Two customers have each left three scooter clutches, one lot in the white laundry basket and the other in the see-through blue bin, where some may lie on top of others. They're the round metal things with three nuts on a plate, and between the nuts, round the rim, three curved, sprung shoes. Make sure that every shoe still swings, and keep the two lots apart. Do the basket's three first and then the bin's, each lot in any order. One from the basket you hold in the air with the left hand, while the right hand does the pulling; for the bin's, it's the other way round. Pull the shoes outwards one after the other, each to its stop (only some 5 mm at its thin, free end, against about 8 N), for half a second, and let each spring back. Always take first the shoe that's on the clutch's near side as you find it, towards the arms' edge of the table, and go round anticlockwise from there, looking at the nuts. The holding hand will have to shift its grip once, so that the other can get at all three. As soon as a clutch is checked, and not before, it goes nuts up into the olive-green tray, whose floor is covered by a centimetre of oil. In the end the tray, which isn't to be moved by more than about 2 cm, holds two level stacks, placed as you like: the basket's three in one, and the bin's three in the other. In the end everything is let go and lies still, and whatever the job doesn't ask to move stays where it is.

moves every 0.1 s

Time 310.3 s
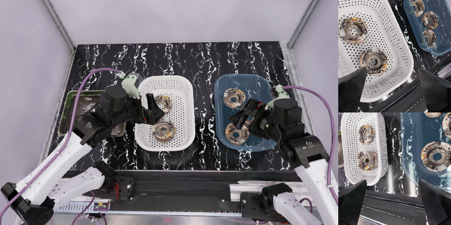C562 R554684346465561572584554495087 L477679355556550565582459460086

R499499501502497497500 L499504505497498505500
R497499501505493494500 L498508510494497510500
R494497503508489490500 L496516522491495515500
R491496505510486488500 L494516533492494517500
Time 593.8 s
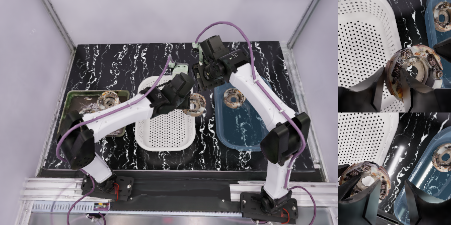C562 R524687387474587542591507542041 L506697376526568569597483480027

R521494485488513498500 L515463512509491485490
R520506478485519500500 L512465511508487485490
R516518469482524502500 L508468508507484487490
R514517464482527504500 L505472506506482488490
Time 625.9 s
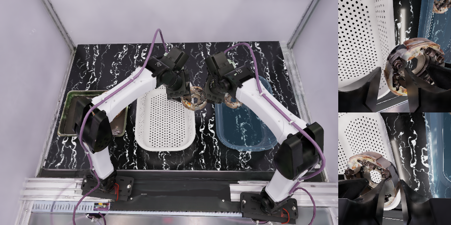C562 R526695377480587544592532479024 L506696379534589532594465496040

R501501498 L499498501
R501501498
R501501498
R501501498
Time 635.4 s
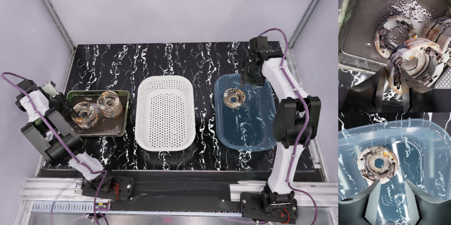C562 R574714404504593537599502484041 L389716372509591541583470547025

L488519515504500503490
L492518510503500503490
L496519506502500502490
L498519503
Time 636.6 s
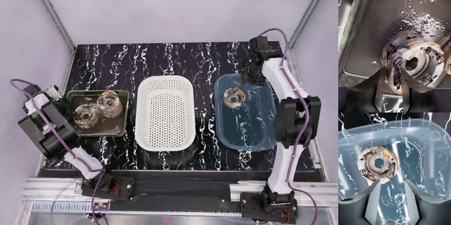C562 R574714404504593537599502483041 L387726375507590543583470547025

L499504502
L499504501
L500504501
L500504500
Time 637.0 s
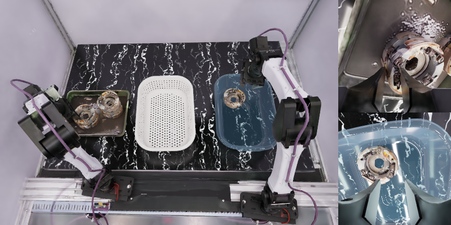C562 R574714404504593537599502483041 L387727376507590544583471547025

L500503500
L500502500
hold
hold
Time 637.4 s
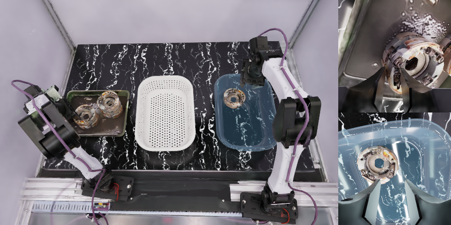C562 R574714404504593537599502483041 L387727376507589544584471547025

hold
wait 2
L500504500
L500508500
L500510498498499500490
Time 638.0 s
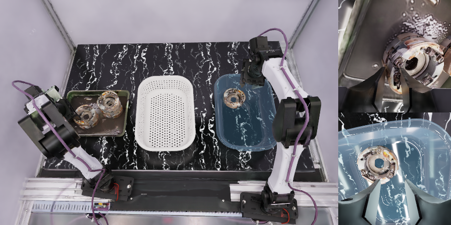C562 R574714404504593537599502483041 L387728376507589544584471546025

L499511495497499500490
L499508495497499501490
L499508495497499501490
L499508495497499501516
L499508495497499501516
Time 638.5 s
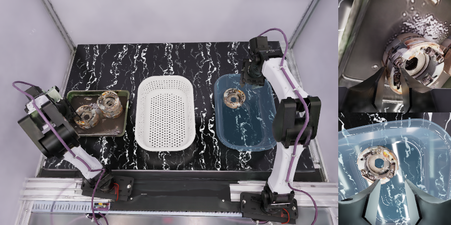C562 R574714404504593537599502483041 L387729376507589545583470546032

L499508495497499501515
L498509492495499501500
L499509490494499501500
L498508490494499501500
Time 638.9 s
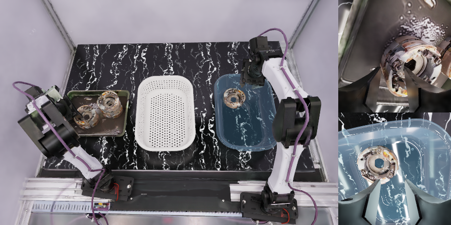C562 R574714404504593537599502483041 L387729377508588546583469546040

L498507491494499501500
L499501493495499501500
L499494495497500501500
L500474499
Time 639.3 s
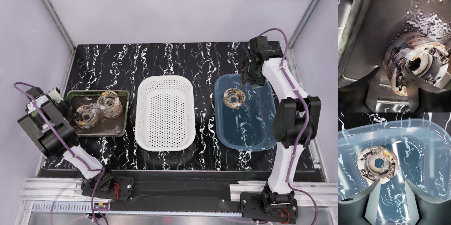C562 R574714404504593537599502483041 L387730375507590542583471548040

L499456503502501501500
L502432506507505503500
L505414508512510505500
L507429505511510505500
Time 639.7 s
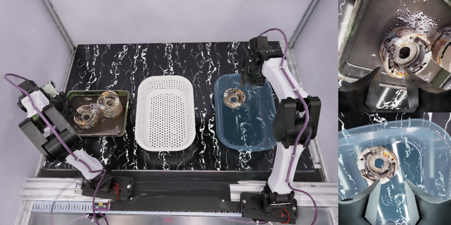C562 R574714404504593537599502483041 L387716375506589544584472546040

L518431502512516504500
L528435498512521504500
L539427496514525505500
L531436499514520505500
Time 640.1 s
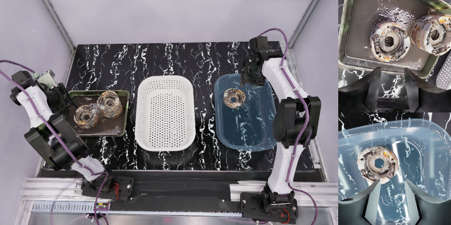C562 R574714404504593537599502483041 L393700374510586550591472530040

L535433498516521505500
L542437495515522504500
L553434494516524505500
L557439493517524505500
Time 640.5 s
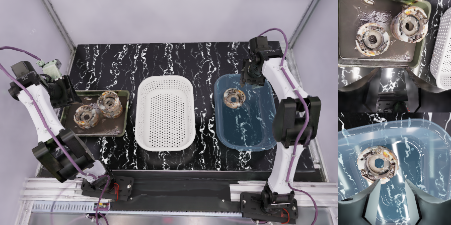C562 R574714404504593537599502483041 L404686373516581556596474510040

L556448491517522505500
L551459491515520504500
L535471495511515503500
L536479495512515503500
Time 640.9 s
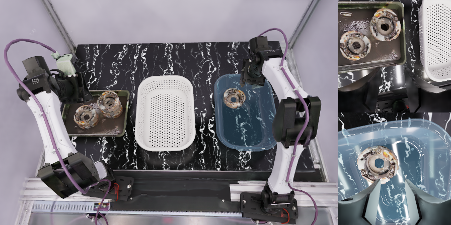C562 R574714404504593537599502483041 L418676370522576561597478492040

L539484495513515503500
L545486494514517504500
L547487494515517504500
L544489496516515505500
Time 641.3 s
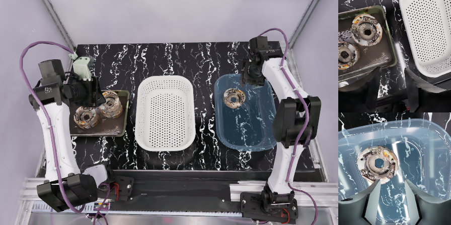C562 R574714404504593537599502483041 L432675366532571563594483471040

L541492498515514504500
L540492499515513504500
L539490501516512504500
L539491502515511504500
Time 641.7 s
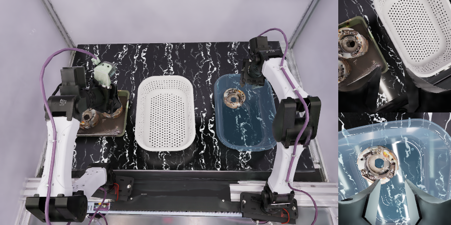C562 R574714404504593537599502483041 L446676362541567562588491453040

L540490502516511504500
L539489503516510503500
L538489503516509503500
L539488503517509502500
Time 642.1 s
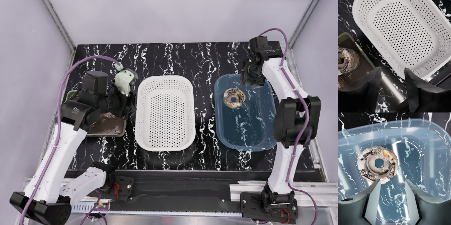C562 R574714404504593537599502483041 L460678359548564560578500438040

L540487504517510501500
L539487504517509500500
L540485505518510500500
L542486504518511500500
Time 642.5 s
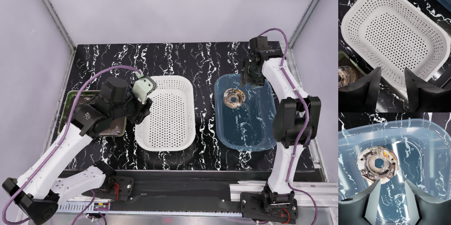C562 R574714404504593537599502483041 L473679356555560559567510427040

L537487506516510500500
L533487507516511500500
L528486508516511500500
L526486506516512500500
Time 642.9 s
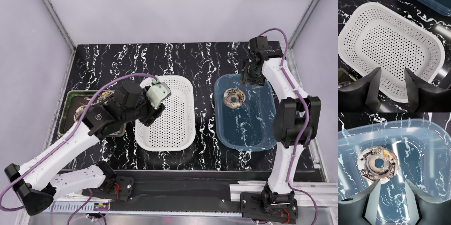C562 R574714404504593537599502483041 L482679355561556556557518420040

L521486505514510500500
L519487505514510500500
L517487505513510500500
L516487504513510500500
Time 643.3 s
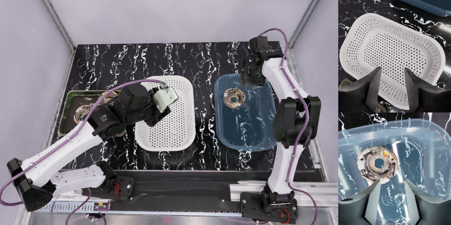C562 R574714404504593537599502483041 L486679355564554554549526417040

L516488504512510499500
L515488503511510499500
L515488502511511499500
L516488501511512499500
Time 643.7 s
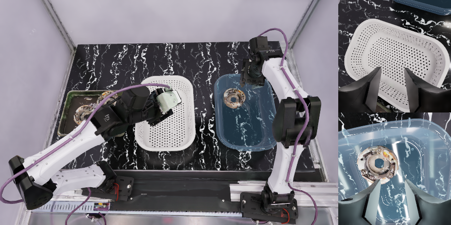C562 R574714404504593537599502483041 L488680355566553553542533415040

L515487500510510498500
L512488500508508497500
L510488500506506497500
L509488501505505496500
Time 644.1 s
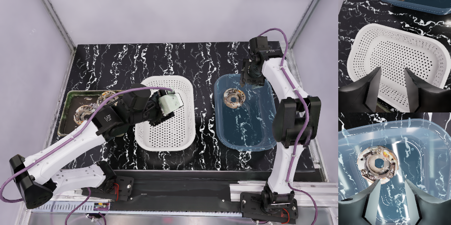C562 R574714404504593537599502483041 L490680355568552552538536415040

L508488501505504496500
L508488501505504496500
L506489501504503497500
L505492500503502497500
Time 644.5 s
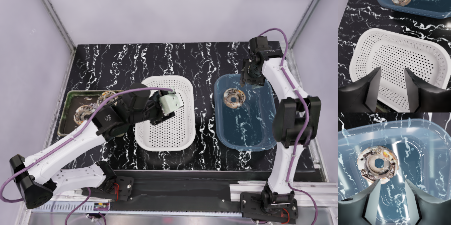C562 R574714404504593537599502483041 L491678356571549551536538415040

L503495500
L501496499
L500498499
hold
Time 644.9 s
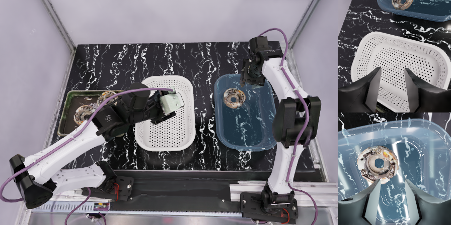C562 R574714404504593537599502483041 L492677355572547551536538415040

hold
L498500500
L498500500
hold
L499501500
L499502500
L499502500
L499502500
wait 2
R500512498501500499500
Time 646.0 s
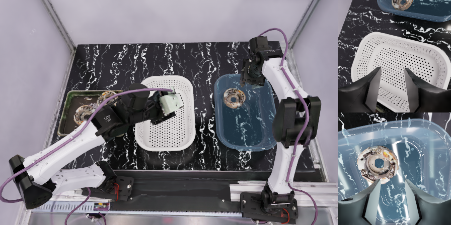C562 R574714404504593538599502483041 L492677355572547551536538415040

R499524497
R500537496501499499500
R500541496
R499535499503499499500
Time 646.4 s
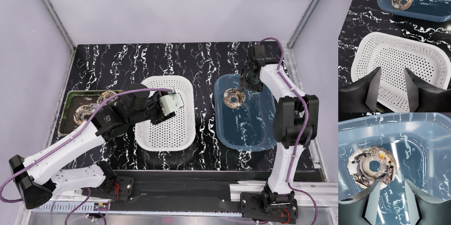C562 R575723402505593536599501483041 L492677355572547551536538415040

R499526503504499499500
R499523502503499499500
R499520502
R498520500
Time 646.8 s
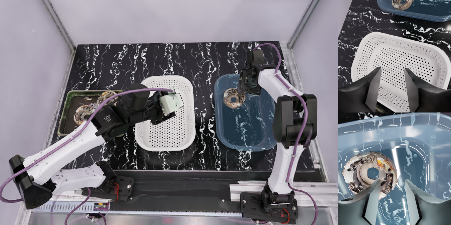C562 R575728404505591540599502483041 L492677355572547551536538415040

R498521497
R499522496
R498524494
R499525494497499500500
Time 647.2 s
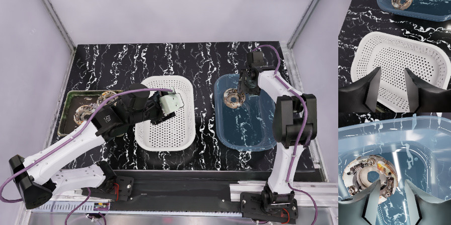C562 R575729404505590542598502483041 L492677355572547551536538415040

R499526493496499500500
R498527492496499499500
R499526492496499499500
R499526491495499499500
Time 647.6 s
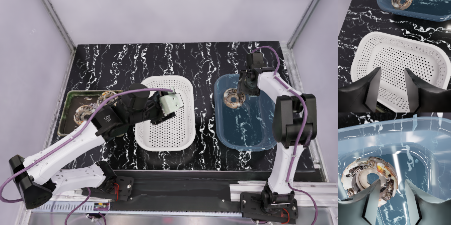C562 R575730405506590544598502483041 L492677355572547551536538415040

R498524491495499500500
R498523491495499500500
R498522491495499500500
R498522490495499500500
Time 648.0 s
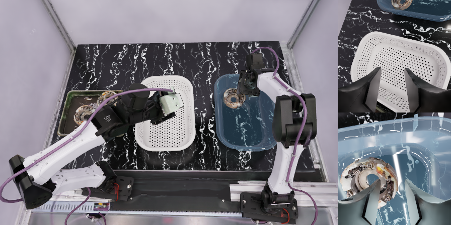C562 R575732404506590543598502483041 L492677355572547551536538415040

R498520491495499500500
R498513494496499500500
R498504499
R498498501
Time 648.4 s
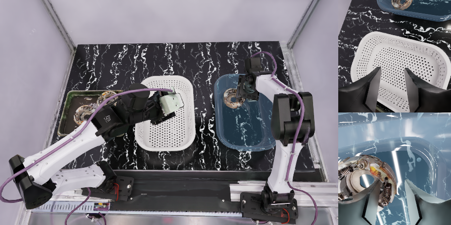C562 R575737402506592539598501483041 L492677355572547551536538415040

R498496501
R498496501
R498497501
R499497501
R499497501
R499497501
R499497501
R500497501
R499497501
R500497501
R500497501
R500497501
R500497501
R500497501
R500497501
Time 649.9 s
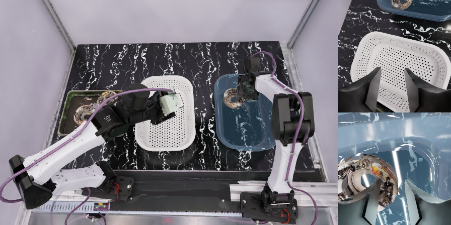C562 R574737402505592539599501483041 L492677355572547551536538415040

R500497501
hold
hold
hold
hold
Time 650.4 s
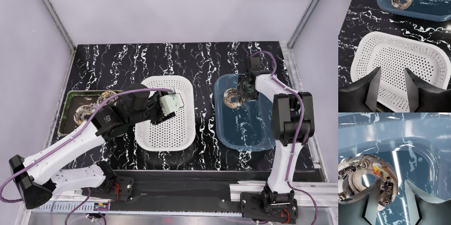C562 R574737402505592539599501483041 L492677355572547551536538415040

R498499501500499500460
R497499501500499500460
R497499501500499500473
R498499501501499500480
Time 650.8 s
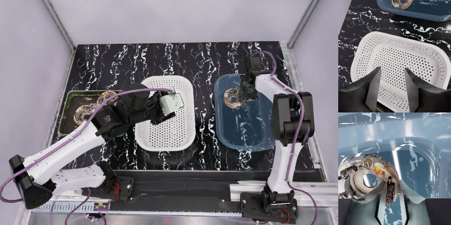C562 R574737402505592539599502483021 L492677355572547551536538415040

R496486509505500501480
R494473517509500502480
R494471518510500503490
R493457520512500503490
R494443524514500503490
R494438525515500504490
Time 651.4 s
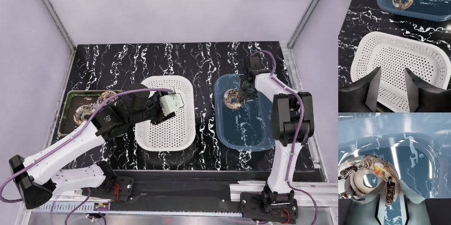C562 R574735401505593536599500484021 L492677355572547551536538415040

R494425525517499504490
R494431524518499504490
R493424519517498504490
R493419516516497503490
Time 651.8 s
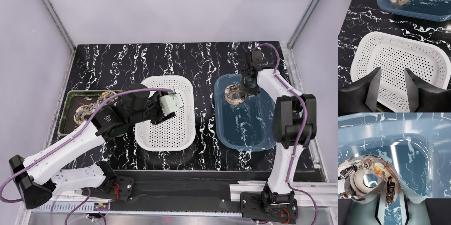C562 R574727402505592538599501485021 L492677355572547551536538415040

R492428516515497504490
R493436517515498504490
R487435512514494504490
R481431507512489503490
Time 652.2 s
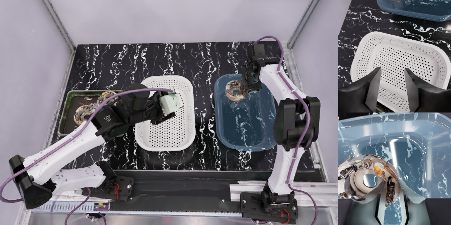C562 R573718401504592538599500488021 L492677355572547551536538415040

R475423504512485503490
R478429507514488504490
R483437508515491505490
R479442503513491504490
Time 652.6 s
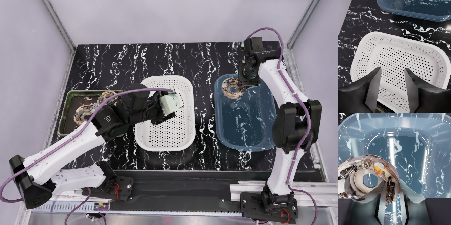C562 R567709400500592538600500500021 L492677355572547551536538415040

R473444498511488503490
R462440495511485503490
R465443498513487504490
R463449496512487505490
